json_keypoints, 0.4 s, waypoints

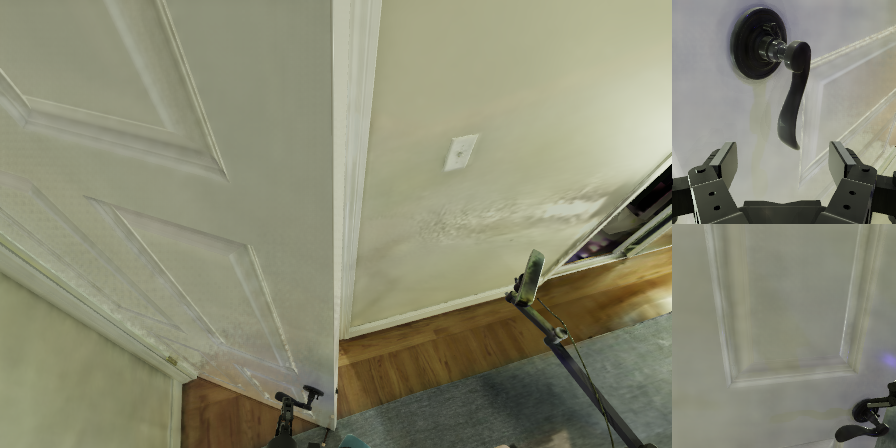R 389 302 146, 73 -14 -67, -56 44 -70, 64. Camera 217 218 1117, 59 -21 -78, -33 -94 0
{"arm": {"points": [301.0, 318.1, 225.7, 412.3, 283.2, 175.1, 365.3, 320.2, 116.1]}}

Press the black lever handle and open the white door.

{"arm": {"points": [293.2, 320.1, 232.9, 410.3, 280.8, 189.4, 351.3, 326.1, 115.7]}}
